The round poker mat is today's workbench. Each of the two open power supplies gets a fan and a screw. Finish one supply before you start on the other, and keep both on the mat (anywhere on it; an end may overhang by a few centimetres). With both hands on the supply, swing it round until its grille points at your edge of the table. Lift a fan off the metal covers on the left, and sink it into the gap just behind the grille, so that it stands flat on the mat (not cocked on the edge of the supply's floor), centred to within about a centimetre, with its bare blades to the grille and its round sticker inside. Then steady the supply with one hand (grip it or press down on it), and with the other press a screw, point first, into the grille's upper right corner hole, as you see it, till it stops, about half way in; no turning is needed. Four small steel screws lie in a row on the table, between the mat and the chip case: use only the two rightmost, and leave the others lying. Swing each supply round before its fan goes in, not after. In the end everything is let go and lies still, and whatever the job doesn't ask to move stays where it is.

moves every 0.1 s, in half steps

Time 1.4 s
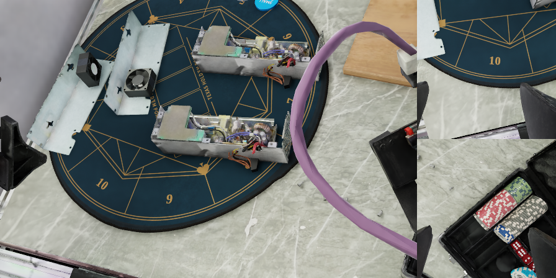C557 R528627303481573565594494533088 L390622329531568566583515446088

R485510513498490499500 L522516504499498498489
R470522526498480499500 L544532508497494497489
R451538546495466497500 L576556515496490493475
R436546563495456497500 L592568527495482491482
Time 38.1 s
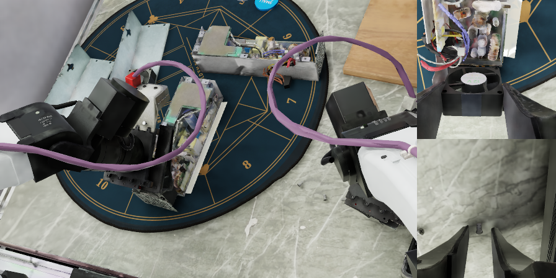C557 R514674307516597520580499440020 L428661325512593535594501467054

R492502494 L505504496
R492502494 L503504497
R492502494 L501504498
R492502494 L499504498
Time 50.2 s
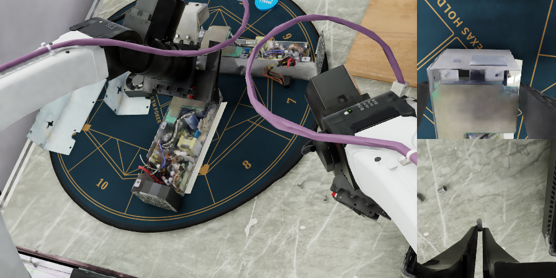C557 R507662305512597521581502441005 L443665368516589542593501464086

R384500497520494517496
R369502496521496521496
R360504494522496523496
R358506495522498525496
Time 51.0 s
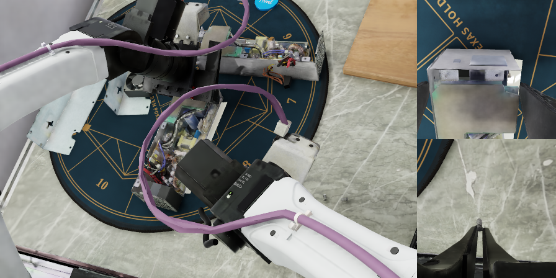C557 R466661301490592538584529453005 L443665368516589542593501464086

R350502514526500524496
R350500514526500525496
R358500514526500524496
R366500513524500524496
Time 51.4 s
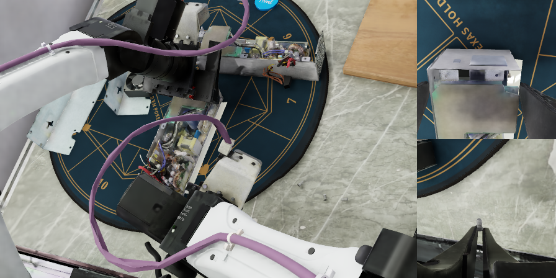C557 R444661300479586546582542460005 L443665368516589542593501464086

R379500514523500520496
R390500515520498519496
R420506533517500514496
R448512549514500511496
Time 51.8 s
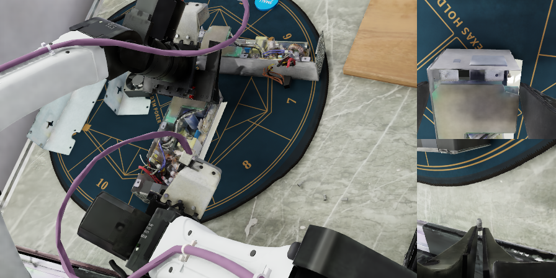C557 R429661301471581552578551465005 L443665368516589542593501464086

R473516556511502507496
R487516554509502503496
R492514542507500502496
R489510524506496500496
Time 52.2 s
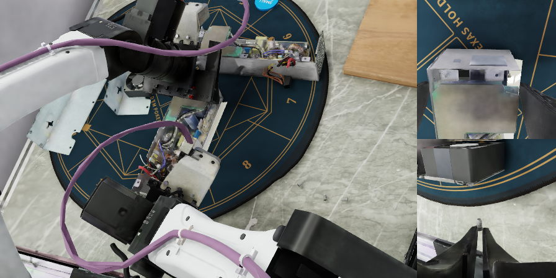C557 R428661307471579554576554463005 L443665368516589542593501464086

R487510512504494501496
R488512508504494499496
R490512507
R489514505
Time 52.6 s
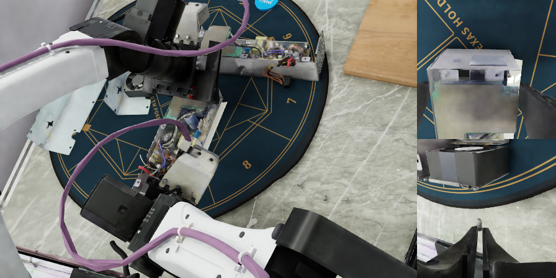C557 R428662308470578555577554465005 L443665368516589542593501464086

R491512505
R494508502
R496500501
hold
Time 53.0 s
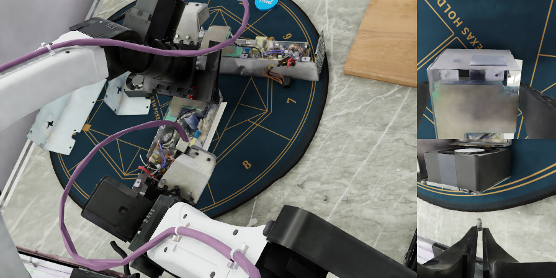C557 R427663309470578555577554467005 L443665368516589542593501464086

hold
hold
hold
R505498503 L500498500500500500469
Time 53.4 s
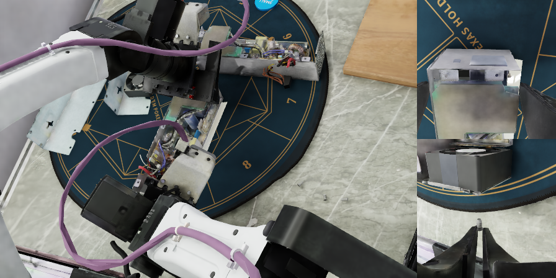C557 R427663309470578555577554467005 L443665368516589542593501464082

R509496508500498500496 L500500500500500500469
R511494507500496500496 L500500500500500500477
R514492511500494500496 L496500501502498501488
R516490510501494502496 L496500501501494502488
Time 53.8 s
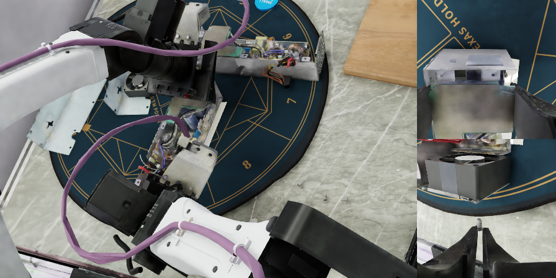C557 R428663310469578555578553468005 L443665368517589542593499463068

R512490505501494502496 L496500501501494502488
R511490501 L496498501502492501490
R509492495 L494500502501488502490
R508492493 L495500504501488502490
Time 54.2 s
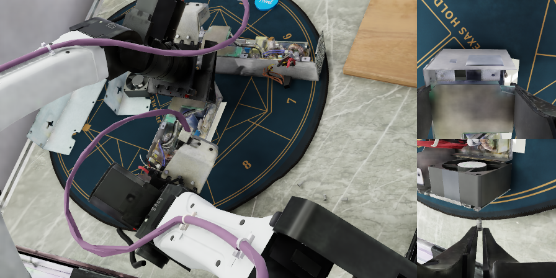C557 R428663311468578554579554469005 L443665368517589542593499463068

R508492493 L495498504501488502490
R509492495 L495500504501488502490
R507490496 L495498504502488501490
R504486499 L495500504501488502490
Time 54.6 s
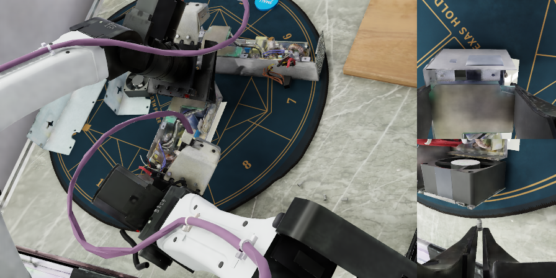C557 R429663311468578554579553469005 L443665368516589542593500465068

R500486500 L495498504501490502490
R500494500 L495500504501492502490
L497498503
R502506499 L496498501
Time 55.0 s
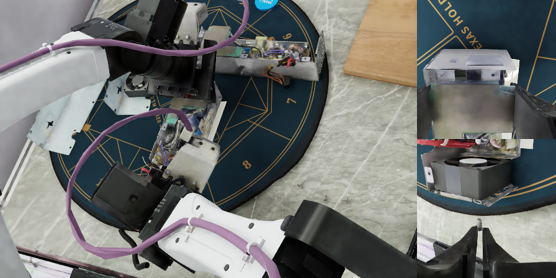C557 R429661311467577555578555470005 L443665368514589543595500468068

R502506499 L499498502
R502506499
R502504499
R500504500
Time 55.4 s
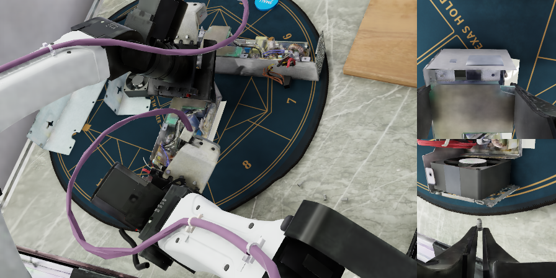C557 R429661311467577554578555470005 L443665368514589543595500469068

R500504500
R500504500
R500504500
R506504505
R509504508
R512504511
R510504512
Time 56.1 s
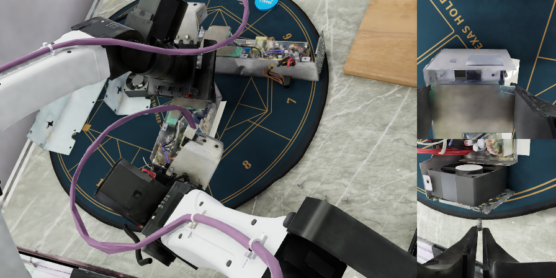C557 R431662312468578554578554469005 L443665368514590542595500469068

R504502507
hold
hold
hold
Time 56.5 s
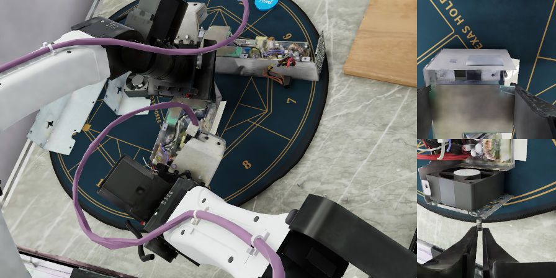C557 R431662313468578554578554469005 L443665368514590542595500469068

hold
hold
hold
hold
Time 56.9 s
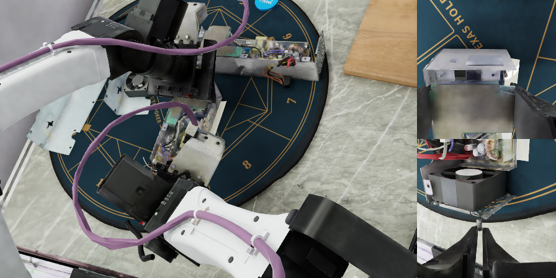C557 R431662313467577554578554470005 L443665368514590542595500469068

R502500501
R504500505
R504500507
R505500511
R507500515
R505500517
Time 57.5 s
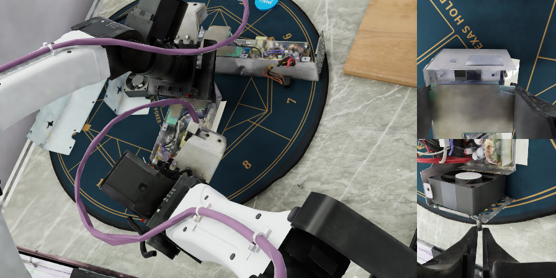C557 R431662314467577554578555470005 L443665368514590542595500469068

R506500519
R509500522
R509500522
R508500520
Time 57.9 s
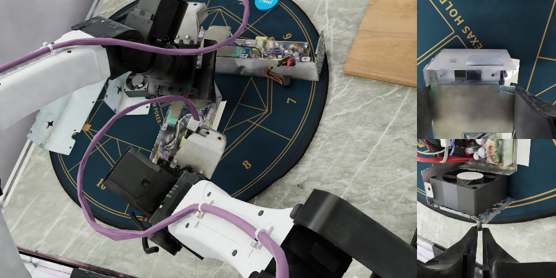C557 R431661314465578553578555471005 L443665368514590542595500469068

R508500520501506498496
R508502519501506496496
R507502517501504496496
R507502515501504496496
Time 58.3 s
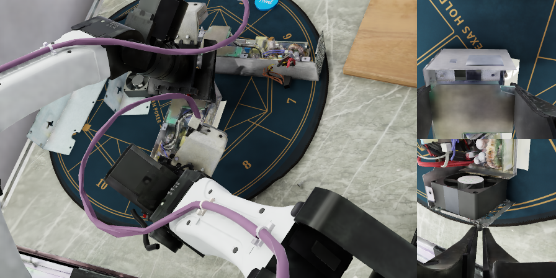C557 R432661315465577553578555470005 L443665368514590542595500469068

R506502513
R505502509
R505502509
R505502509
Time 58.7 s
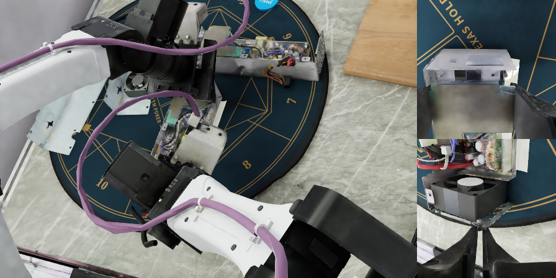C557 R432661315466578552578554470005 L443665368514590542595500469068

R505502509
R505502509
R505502509
R505502509
R504502507
R504502507
R504502507
R504502507
R504500507
R504502507
R504502505
R504502505
R504500505
R504502505
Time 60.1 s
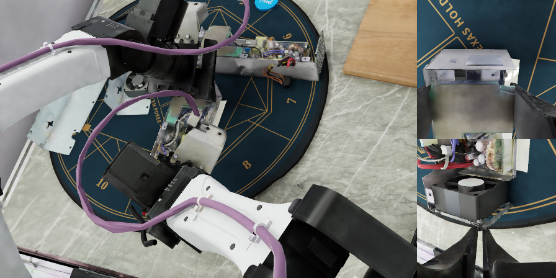C557 R432661316466578553578554470005 L443665368514589543595501468068

R504500505
R505502503
R503500503
R503500503
R503500503
R503500503
R503502503
R503500503
R503500503502502499518
R503500503502502499518
R503502503502502499516
R501502498 L499500496
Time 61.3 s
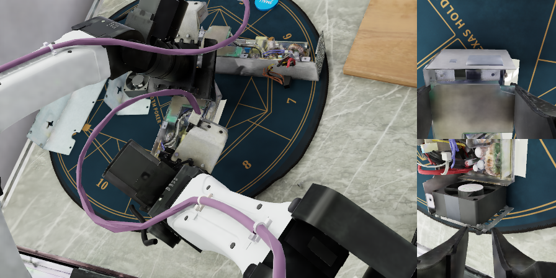C557 R432661317468577555578554470021 L443665369514589543595501468068

R498502494 L498500494
R498502494 L498502494
R498502494 L498500494
R494504481 L498502494
R493504469 L498502494
R489504457 L499502496
R485504444 L498502494
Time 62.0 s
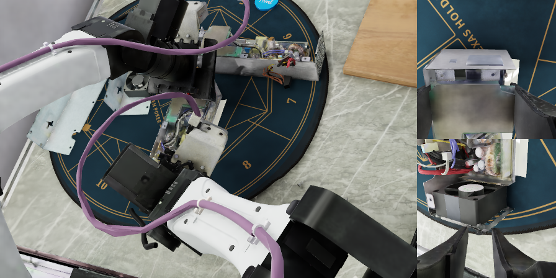C557 R432661317468576556578555470022 L443665369514589543595501468068

R485502442 L498502494
R484500440492494500500 L499502496
R484494446490492503500 L499502496
R482492449489490505500 L499502496
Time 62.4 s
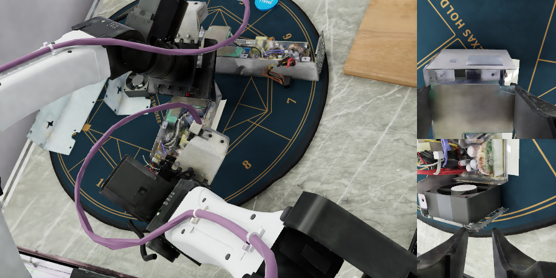C557 R433663316472575559578554468022 L443665369514589543595501468068

R484492455489488505500 L499502496
R484492461489488505500 L499500496
R485492463489488505500 L499502496
R485492463487488506500 L499502496
R485492463487488506500 L499502496
R483492463489488505500 L499502496
R483492463489488505500 L499502496
R483492463487488506500 L499500496
R483492463487488506500 L501500496
R483492463489488505500 L501500496
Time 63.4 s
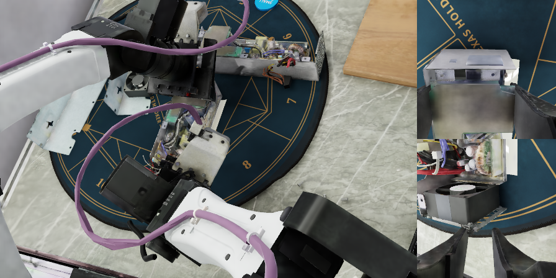C557 R433663316473576559578553468022 L443665369514589543595500468068

R483490463489488505500 L499500496
R481490466490488507500
R482490470490488507500
R486490473492490507500
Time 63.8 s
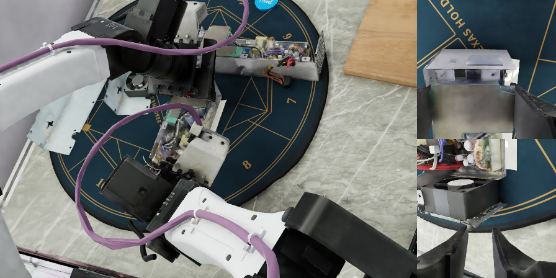C557 R433663314471577556578553468022 L443665369514589543595500468068

R487490479493492504500
R488490489497496505500
R488488495502498506500
R489488503504500505500
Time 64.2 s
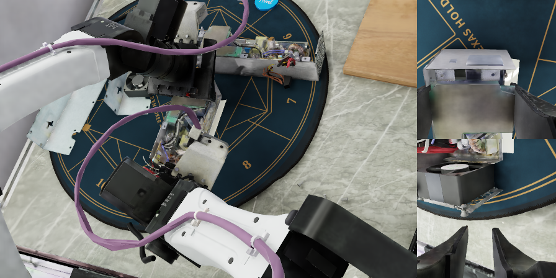C557 R432663311469579552579552468022 L443665369514589543595500468068

R492490507506500505500
R494492508
R494494508
R496496507
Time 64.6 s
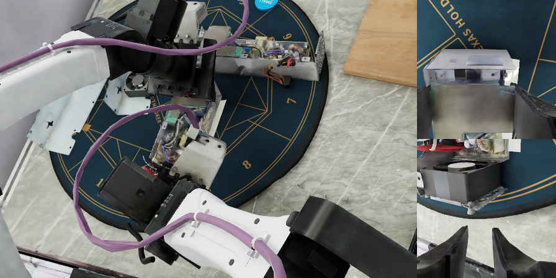C557 R431662311468578553578554469022 L443665369514589543595500468068

R497498505
hold
hold
R504502501
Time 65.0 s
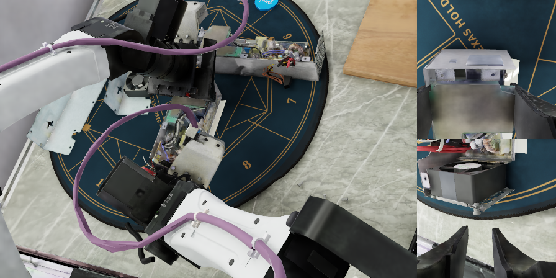C557 R431662312467577554578555469022 L443665369514589543595500468068

R504502501
R504502501
R504502501
R504504499
R504502499
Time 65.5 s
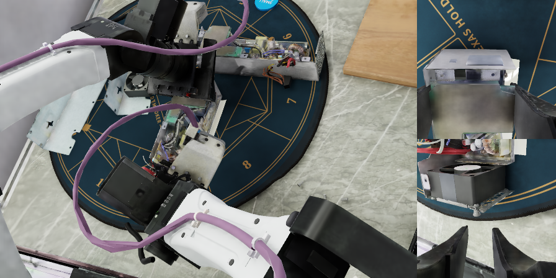C557 R431662312467577555578555469022 L443665369514589543595500468068

R504504499
R504504501498500499478
R506504505498500499478
R507504508498500499488
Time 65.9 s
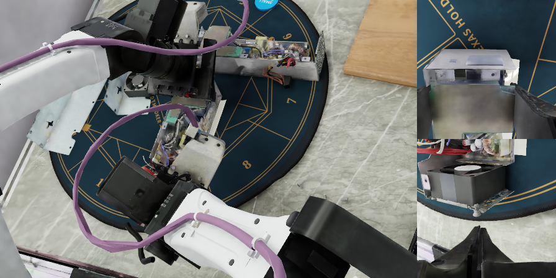C557 R431662312467577555578555469000 L443665369514589543595500468068

R508506512
R507506510
R505506509
R504506507
R504506507
R504506507
R504506505
R502506506
R498504501
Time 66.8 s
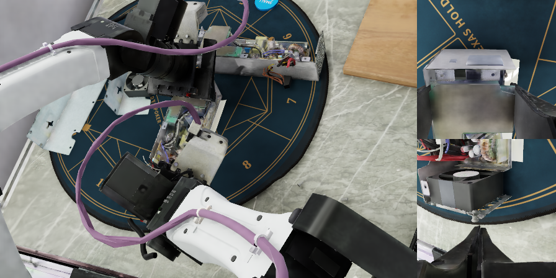C557 R432662313468577555578555469000 L443665369514589543595500468068

R498504499
R498504499
R498504501
R498504501
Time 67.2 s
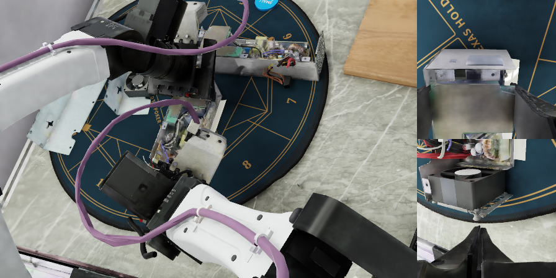C557 R431661313467577554578555470000 L443665368514589543595500468068

R500506500
R502508499
R504510499
R504510499
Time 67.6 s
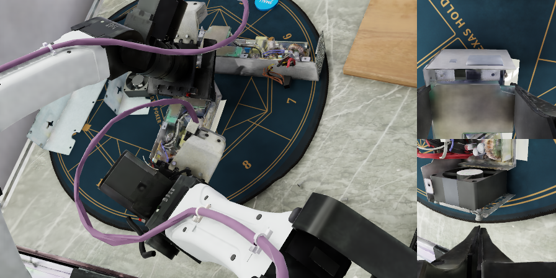C557 R431661313467577554578555470000 L443665368514589543595500468068

R502508499
R502504499
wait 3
R503500503
R502500506
